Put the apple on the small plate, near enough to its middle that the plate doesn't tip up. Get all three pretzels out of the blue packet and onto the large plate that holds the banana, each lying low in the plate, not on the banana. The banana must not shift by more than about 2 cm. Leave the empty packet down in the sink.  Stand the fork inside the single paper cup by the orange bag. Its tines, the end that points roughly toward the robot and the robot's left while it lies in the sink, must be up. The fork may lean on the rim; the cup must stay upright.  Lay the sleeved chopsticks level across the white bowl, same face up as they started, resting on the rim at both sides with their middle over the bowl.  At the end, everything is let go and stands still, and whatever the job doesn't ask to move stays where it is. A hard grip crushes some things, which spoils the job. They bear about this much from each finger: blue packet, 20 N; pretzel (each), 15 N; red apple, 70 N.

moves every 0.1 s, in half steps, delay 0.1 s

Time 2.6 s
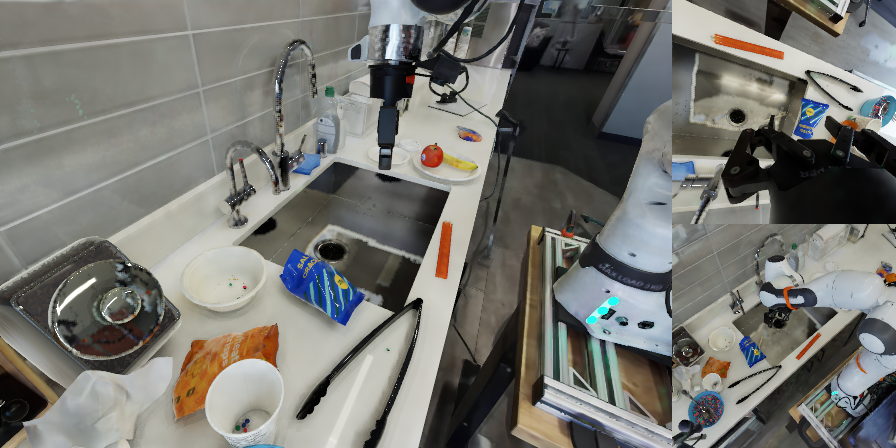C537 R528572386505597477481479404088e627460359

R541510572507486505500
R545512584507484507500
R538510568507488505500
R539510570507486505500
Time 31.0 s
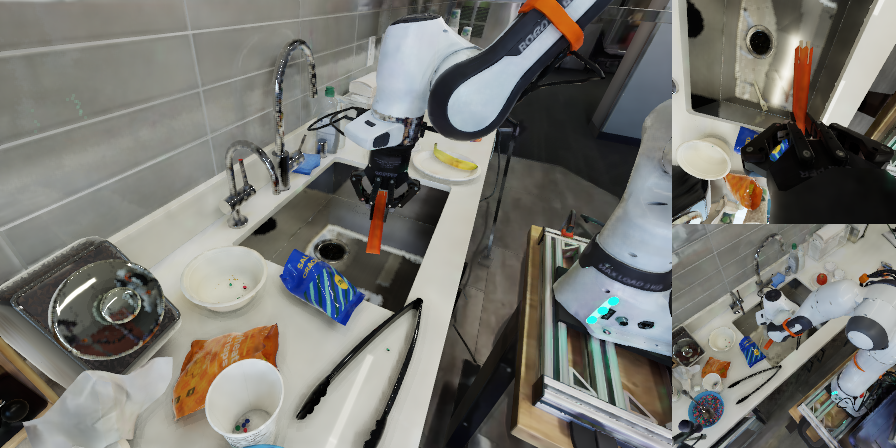C537 R527599385498600503598502481024e617462360

R401510458493494497490
R419514463495494497490
R416516462495494497490
R410518461495494497490
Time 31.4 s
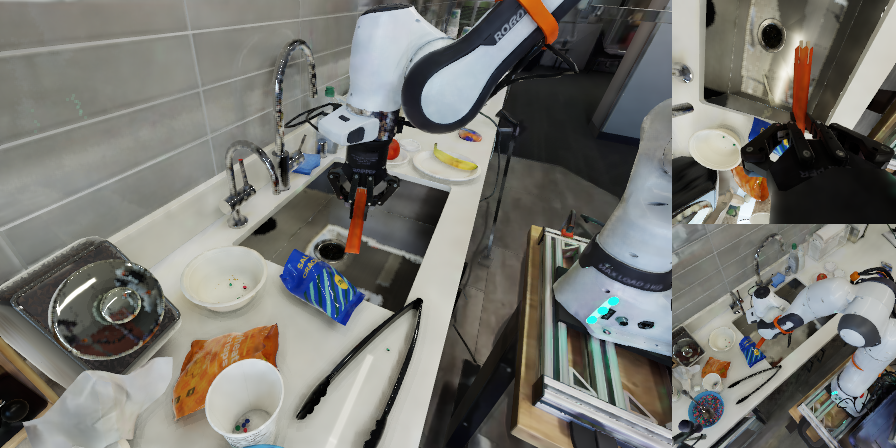C537 R516597381499600502599502484024e611463361

R399516459495494497490
R419520463495496497490
R414524462497496496490
R412528461497496496490
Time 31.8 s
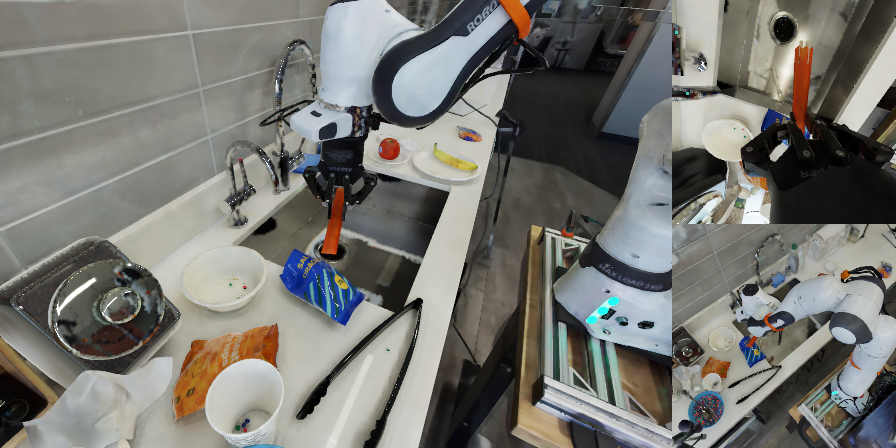C537 R505595378498600501599502487024e605466362

R401528454497494496490
R418530459497496496490
R416534458497496496490
R411536455
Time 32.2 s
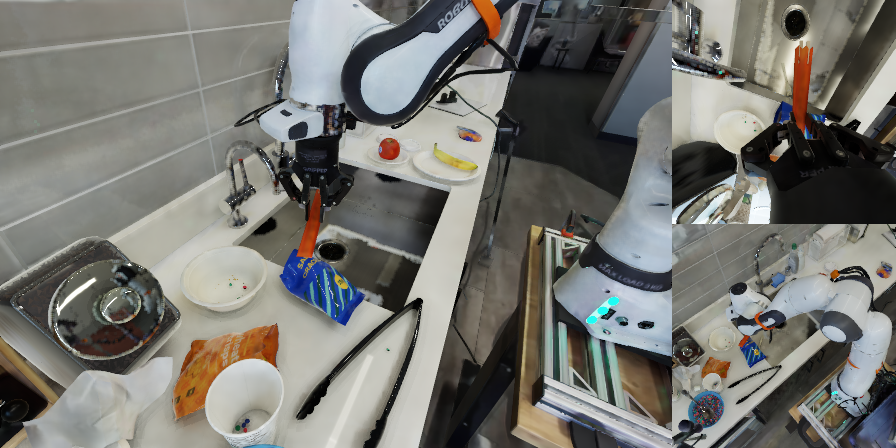C537 R494594374499600501599502488024e598469363

R400536450
R417538456
R414542452
R412546450497496496490
